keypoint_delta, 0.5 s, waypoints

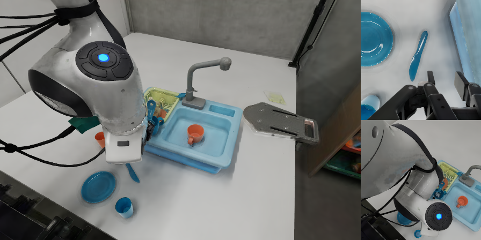R -128 443 317, -9 96 27, 62 -16 77, 34. Camera 545, 0 70 71, 100 0 0

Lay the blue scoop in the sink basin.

R479438510580509495504478544
